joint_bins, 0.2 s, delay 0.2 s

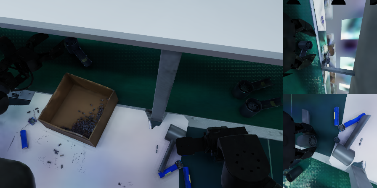R joints 39 -81 -8 -133 29 35 69, 332 -409 26, 17 -19 -97, 96 24 12, 58. L joints -8 25 -2 -94 22 16 -16, 633 251 129, 93 -32 -18, -33 -94 0, 82. Camera 120 -183 770, 45 8 -89, 17 -99 0

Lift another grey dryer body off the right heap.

126 126 131 128 127 130 127 194 128 128 128 128 128 128 128 194
